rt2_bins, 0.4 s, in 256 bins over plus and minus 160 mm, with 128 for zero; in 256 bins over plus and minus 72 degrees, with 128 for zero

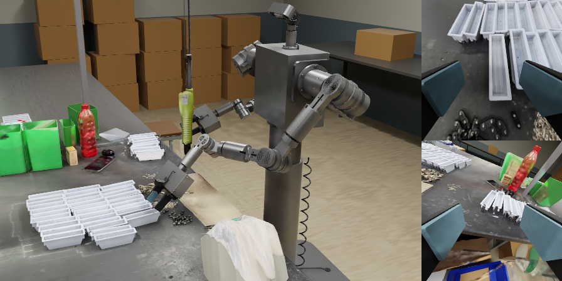R 312 -405 134, 93 1 -37, 12 -95 29, 68. L 609 174 78, 70 11 -70, 16 -99 0, 67. Camera 942 1678 871, -32 -88 -34, -94 34 0

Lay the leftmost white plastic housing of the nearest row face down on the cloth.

0 128 128 128 128 128 128 98 133 130 119 128 129 128 203
